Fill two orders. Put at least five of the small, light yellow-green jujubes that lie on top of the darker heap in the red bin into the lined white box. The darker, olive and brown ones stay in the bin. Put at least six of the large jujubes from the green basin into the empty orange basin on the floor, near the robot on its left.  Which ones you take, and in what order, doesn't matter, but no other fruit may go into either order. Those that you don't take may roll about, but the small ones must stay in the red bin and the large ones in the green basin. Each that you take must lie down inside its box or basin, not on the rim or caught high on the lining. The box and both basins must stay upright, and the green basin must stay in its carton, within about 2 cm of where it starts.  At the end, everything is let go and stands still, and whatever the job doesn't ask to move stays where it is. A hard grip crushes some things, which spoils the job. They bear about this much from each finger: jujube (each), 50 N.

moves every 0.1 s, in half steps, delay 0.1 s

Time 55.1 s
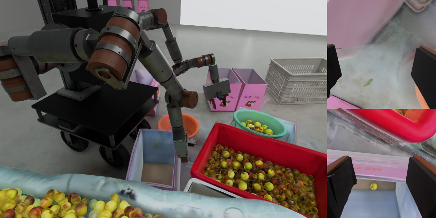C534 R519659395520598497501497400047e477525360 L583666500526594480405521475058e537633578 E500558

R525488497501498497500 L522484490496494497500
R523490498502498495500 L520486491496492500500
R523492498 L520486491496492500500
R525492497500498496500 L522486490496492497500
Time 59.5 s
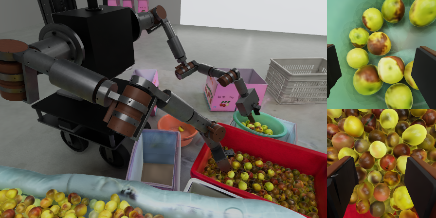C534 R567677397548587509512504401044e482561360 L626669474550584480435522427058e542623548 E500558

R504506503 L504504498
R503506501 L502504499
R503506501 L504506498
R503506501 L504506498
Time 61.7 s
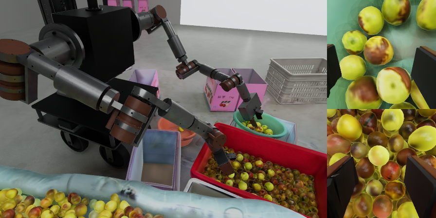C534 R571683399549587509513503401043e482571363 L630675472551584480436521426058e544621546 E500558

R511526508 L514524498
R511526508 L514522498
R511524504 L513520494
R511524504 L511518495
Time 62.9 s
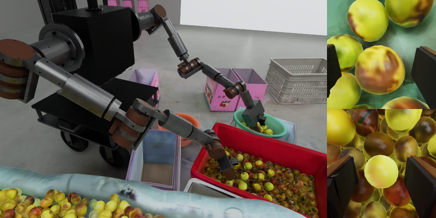C534 R576694400549587509513503401043e480586372 L636685470550584480436521426058e546615541 E500558

R503508501502502499495 L502506499500498500495
R501502502502500499495 L500500500500498500495
R500500500500500500491e503492505 L500500500500500500491
R500500500500500500491e502492508 L500500500500502500491
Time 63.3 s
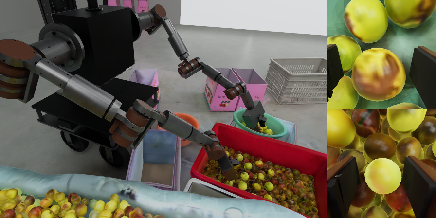C534 R577695401549587510513505401037e480587374 L637686470551584480436521426052e546615540 E500558

R498502496498500501491 L500500500500500500491
R501502497498500501491 L500500500500500500491
R502498499497498499491 L499500498500500500491
R500500500500500500495 L500500500500500500491
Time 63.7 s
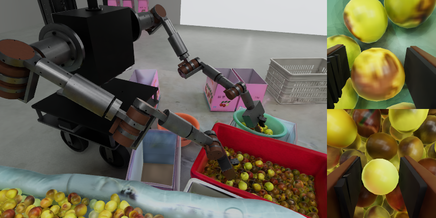C534 R577695401549587510512505401032e480587375 L637686470551584480436521426043e546615540 E500558

R501500497500498500495 L501502502500500500495
R499500498500500500495 L500500500500500500495
R500488500500500500505 L501488502500500500495
R500476500 L504478503500500500505
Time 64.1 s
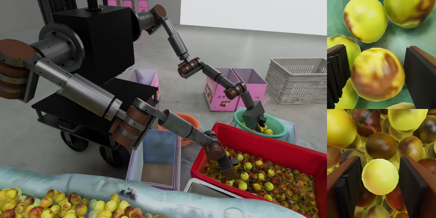C534 R577694401549587510513505401032e480586374 L637685470550584480436521426043e546615540 E500558

R503472496 L505474502
R503472496 L504474503
R502472499 L503472501
R500472500 L504474503
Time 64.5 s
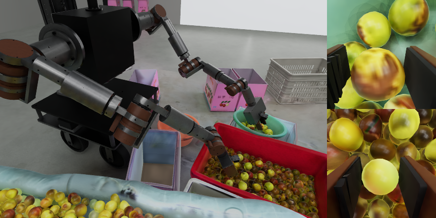C534 R577689402549587510513505401032e482580372 L637680470550584480436521426043e547614541 E500558

R501472497 L504474503
R501472497 L504474503
R501470497 L504472503
R502472499 L504474503
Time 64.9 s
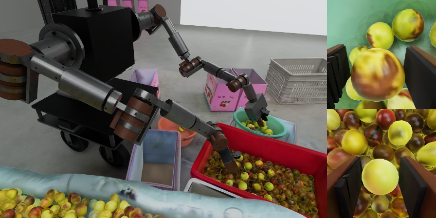C534 R577683402549587510513505401032e483574369 L638674471550584480436521426043e548614542 E500558

R504486498 L503486501
hold
hold
hold
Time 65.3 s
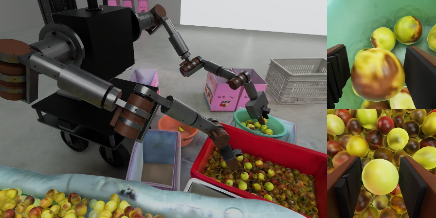C534 R577680401549587510513505401032e483571368 L638671471550584480436521426043e548614543 E500558

R492492502 L492496506
R484482503499502503500 L484490512501502502500
R483480501500502504500 L479488512502502504500
R486478502502500504500 L480490514
R486480502500500504500 L479490512502502504500
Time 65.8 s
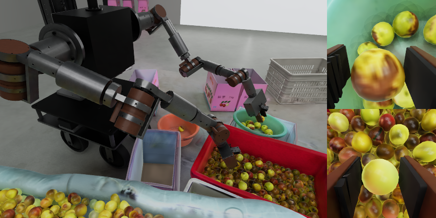C534 R574677402547588510512505401032e484566367 L635669473549585480435520427043e548616545 E500558

R486480502 L480492514
R486480502501502502500 L482488513501500502500
R485478501500502504500 L480490514502500504500
R486478502 L480490514502502504500
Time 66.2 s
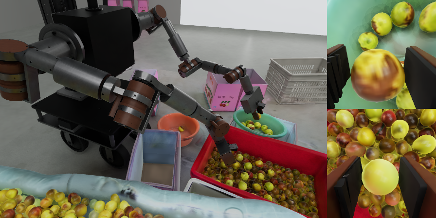C534 R570673403544589510511505401032e484560366 L630666476547586481434520427043e547618548 E500558

R486480504501500502500 L480490514502502504500
R484480503502500504500 L480490514
R484480503500502504500 L480490514502500504500
R486482502 L479490512
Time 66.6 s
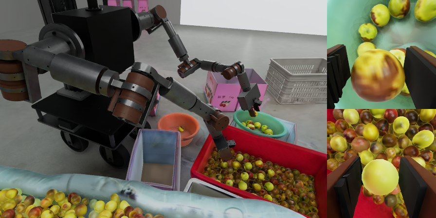C534 R567668404542590510510506401032e484554365 L626664479544588482433519428043e546620550 E500558

R484482503502500504500 L481488511502502504500
R482482504 L480492514
R482482504500502504500 L480490514502500504500
R482482504 L478492515
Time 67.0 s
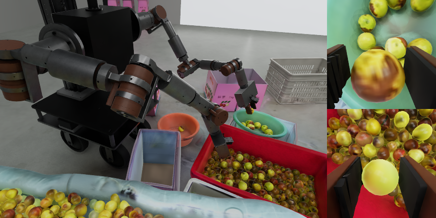C534 R563664404539591510509507401032e483549364 L621661482542589483432518429043e545621552 E500558

R484482503501500502500 L479490512501502502500
R481484502500500504500 L479492512502502504500
R480486505 L479494512500500504500
R481486507502502504500 L478494515502500504500
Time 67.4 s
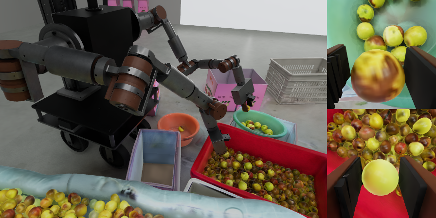C534 R558661406537592510509507401032e482544364 L617659485539591483431517429043e544623554 E500558

R480486505 L478494515502502504500
R480486505499500503500 L477494513
R478486506500500504500 L477494513502500504500
R478488506 L476498511
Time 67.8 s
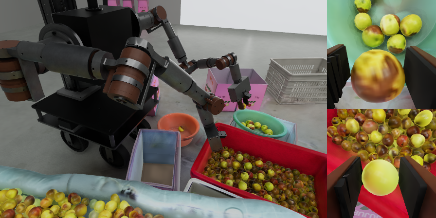C534 R554658407534593510508508401032e482539364 L611658488536592484430516430043e543625556 E500558

R477490507502502504500 L476496511502502504500
R477492507 L475498512
R478492506500502504500 L477498513502502504500
R477492507 L476500514
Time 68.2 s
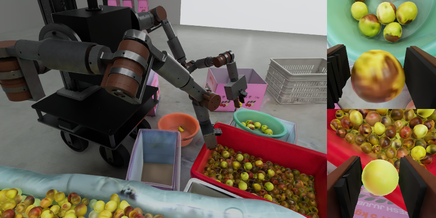C534 R549656408532594510506509401032e481535364 L606657491534593485429515431043e542626557 E500558

R478492506499500503500 L478498510501500502500
R477496507500500504500 L476502511502500504500
R477496508 L475502512502502504500
R475498507502502504500 L475504512502502504500
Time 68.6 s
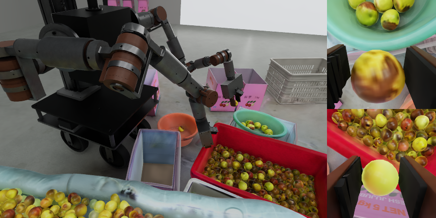C534 R544654409529595510505509400032e480532364 L601657494531594486428514432043e540628558 E500558

R475498507 L476504511
R477498507500500504500 L476504509502500504500
R476498505 L474504510
R477502507500502504500 L476504509500502504500
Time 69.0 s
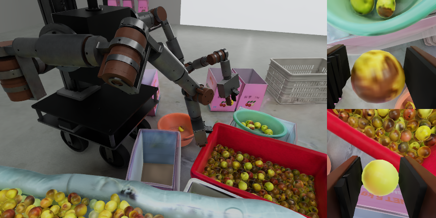C534 R538654411527596510504509400032e479530365 L596657496529595487427513432043e538630560 E500558

R475504507 L476508509
R476506509502500504500 L476508509502500504500
R476506509 L474510510
R477506507500502504500 L476508509502502504500
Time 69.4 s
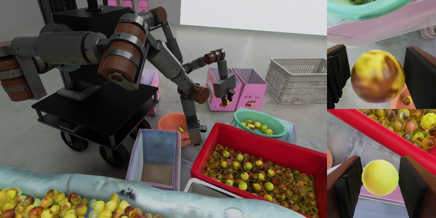C534 R533655413524597510503510401032e479528366 L591659499526596488427511433043e536632561 E500558

R477504507 L476510509
R477506508502500504500 L477510508502500504500e481512498
R475510507 L476512509e480512496
R477512507500502504500e500496513 L477512507502502504500
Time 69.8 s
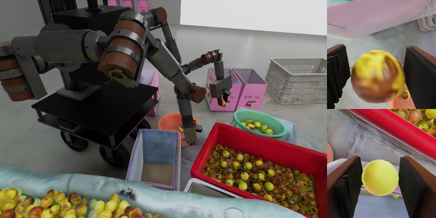C534 R528656415521597510502510401032e479527367 L585660501523597489426510434043e533634561 E500558

R477510507 L475514507
R477508508499500503500 L475514507502500504500
R477510508500500504500 L477514508
R477510508502502504500 L479514508500502504500
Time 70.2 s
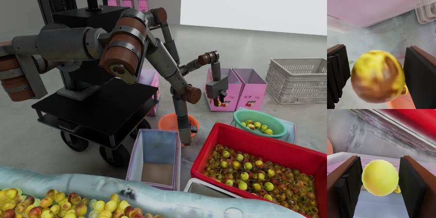C534 R523658416519598510501510401032e479527369 L580663502521597490425509434043e530636562 E500558

R477512508502502504500 L477516507
R477512508500500504500 L477516507502500504500
R479512508500500504500 L477516507503500505500
R477512507500502504500 L477516507
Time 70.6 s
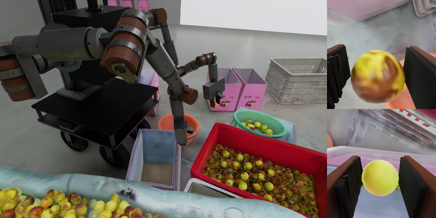C534 R518660418516598510500511401032e480527371 L575666504518598490424507435043e526638564 E500558

R477512507 L477516507502502504500
R479512508500500504500 L477516507e478512495
R479512508 L478516506502500504500e476512496
R477514508502502504500 L476518505
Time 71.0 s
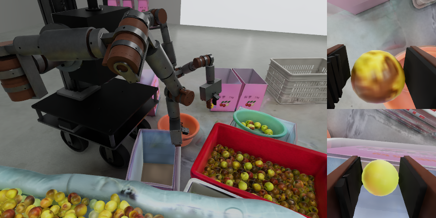C534 R513663420513599510499511401032e480528373 L570669505515598491423506436043e523640565 E500558

R477514508 L478516506502502504500
R477514507500500504500 L478516506
R477512507 L478516506502500504500
R477512508500502504500 L477518507
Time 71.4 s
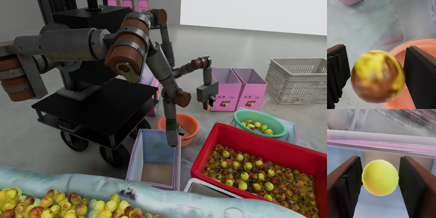C534 R509665421511599511498511401032e481529375 L566673507513599493423505437043e519642566 E500558

R477512508 L478516506502502504500
R479514508502500504500 L477516507
R478514506500500504500 L478516506502500504500e477510498
R477514508500502504500 L477518507503500505500e476510496
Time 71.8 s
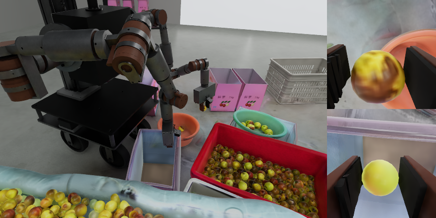C534 R504668423508599511497511401032e481530377 L561676508510599494422504437043e516643567 E500558

R477514508 L478516504
R479514508502500504500 L478516506502502504500
R479514508501500506500 L477518507
R479516508 L477518507502502504500
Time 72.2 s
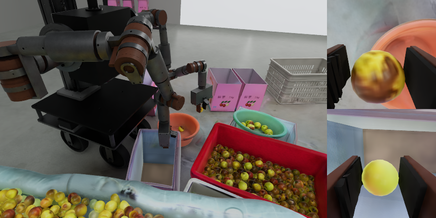C534 R499671425505599511496511401032e482532378 L556680509507600495422503438043e512645567 E500558

R479516508502502504500 L476518509
R479516508 L478516506502500504500
R481516507500502504500 L478516506503500505500e479506497
R481518507 L478516506
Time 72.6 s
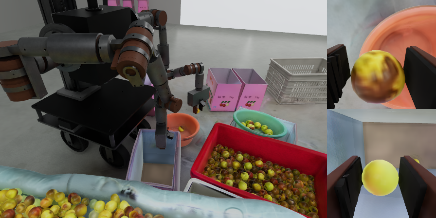C534 R495674426502599512494512401032e482535380 L551683511505600496421501439043e508646569 E500558

R481520507500500504500 L477516507502502504500
R480520505 L477516507
R483518506502502504500 L478518506502500504500
R481518507 L477518507503500505500
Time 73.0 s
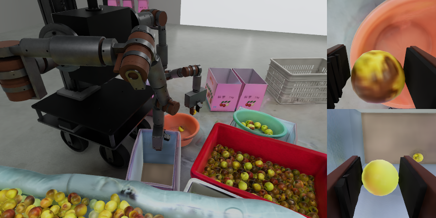C534 R491678428499599512494512401032e483538382 L546686512502600498421500439043e504647570 E500558

R481520507500502504500 L477516507
R483520506 L477516507502502504500
R486522507502500504500 L477516507
R485522505e505526496 L478516506502500504500
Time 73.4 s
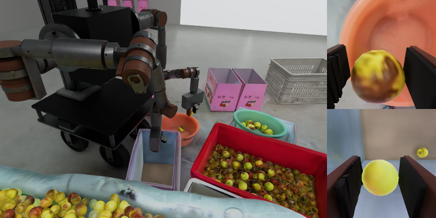C534 R487682429497599512492512401032e484542383 L542690514499600499420499440043e501648571 E500558

R485524505500500504500 L477518508
R485522505 L478516506502502504500
R485522505501502502500 L477516507
R486522504 L478516506502500504500
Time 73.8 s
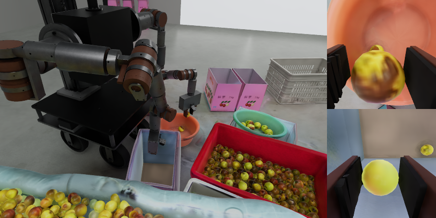C534 R485687430495599512492512401032e484547383 L537693515497600500420497441043e498649573 E500558

R488524503 L477516507503500505500
R488524503 L478516506
R488524503 L477518507502502504500
R488526503 L475518507
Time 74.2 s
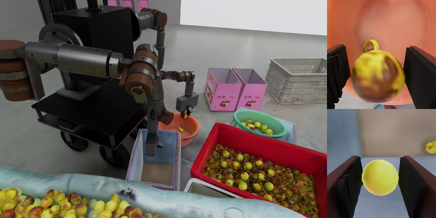C534 R482692431494599513491512401032e485551385 L532696516494600501419496441043e495649575 E500558

R488524503 L478516506502500504500
R490524502 L477516508
R492526502 L478516506502502504500
R493526503e501530497 L477516507
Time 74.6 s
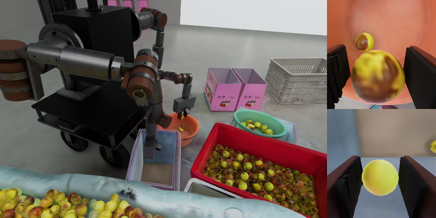C534 R480696432494599513491512401032e485554387 L528699517492600502419494441043e492649576 E500558

R493526503e500530496 L478516506502500504500
R493526503 L477516507503500505500
R493526503 L479516508
R494526501 L481520507502502504500
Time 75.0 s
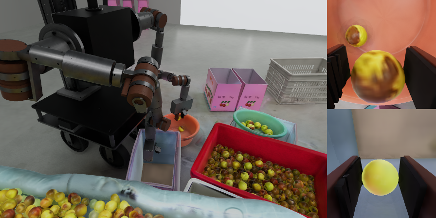C534 R479702432494599513491512401032e485561388 L523703519488599504419493442043e489650578 E500558

R494526501 L480522505
R494528501 L483522506502500504500
R496528502 L483522506
R496526502 L483520506502502504500
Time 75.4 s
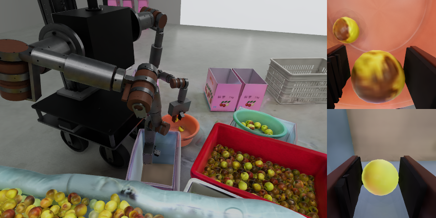C534 R478707432494599512491512401032e484565389 L519707520486599505419491443043e487650579 E500558

R496526502 L483520506
R496526502 L488524503
R497526499 L493528503
R497526499 L495528503
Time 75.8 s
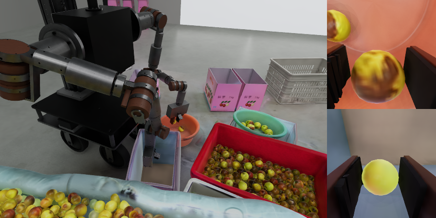C534 R478713433494599513490512401032e483571389 L516712520484599505418490443043e485650580 E500558

R498528501 L493526503
R498528501e495534489 L493526503
R497526499 L495526503e508500507
R498514501 L496514502e510500506
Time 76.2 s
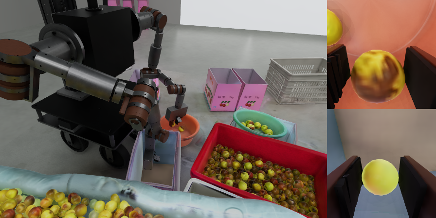C534 R478719433495599512492512401032e482577388 L514717520484599505418490443043e484650581 E500558

R498512501 L499512503
R498518501 L500518500
R497520499 L500520500
R498516501 L500518500
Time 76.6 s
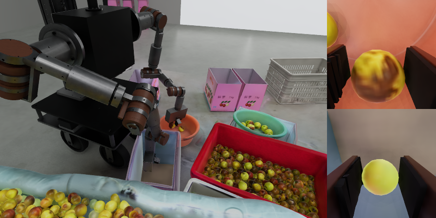C534 R478723433495599513491512401032e481581387 L514722521484599505418490443043e485650583 E500558

R498514501 L498516501
R498514501 L500514500
R498512501 L501512502
R500510500 L501510502
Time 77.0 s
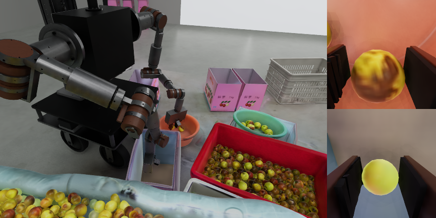C534 R478726433495599513491512401032e480584387 L514725521484599505418490443043e485650583 E500558

R500510500 L500510500
R498510501 L500510500
R498508501 L500508500
R499508498e497514488 L500506500
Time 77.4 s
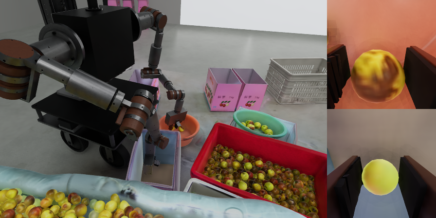C534 R478728433495599513491512401032e480587387 L514727521484599505418490443043e485650583 E500558

R499508498e496514486 L500506500
R500506500 L500506500
L500504500
R498504501 L500504500
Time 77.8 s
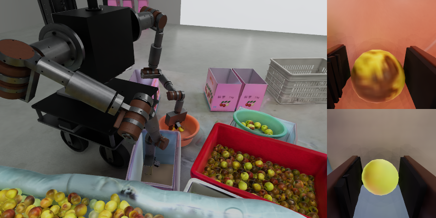C534 R478729433494599513491512401032e479589385 L514728521484599505418490443043e485650583 E500558

R498506501 L500506500
R500506500 L500506500
R500506500 L500506500
R498506501 L500506500
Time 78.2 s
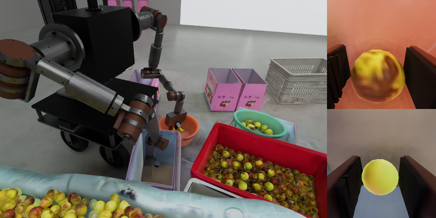C534 R478730433495599513491512401032e479590385 L514729521484599506418490443043e485650583 E500558

R499506498 L500506500
R500506500 L500506500
R500506500 L500506500
R498506501 L501506502
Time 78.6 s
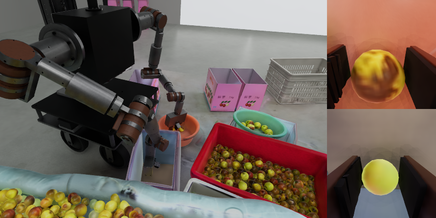C534 R478731433495599513491512401032e478591385 L514730521484599506418490443043e485650583 E500558

R498502501500500500514 L501502502500500500514
R499500498500500500514e498506492 L500500500501500502514
Re498506490
hold
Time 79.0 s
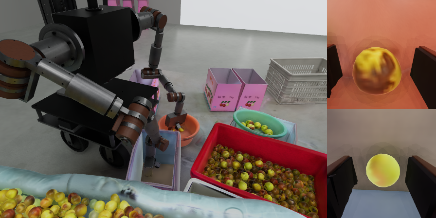C534 R478731433495599512491512401046e478592385 L514731521484599505418490443056e486650582 E500558

hold
hold
hold
hold
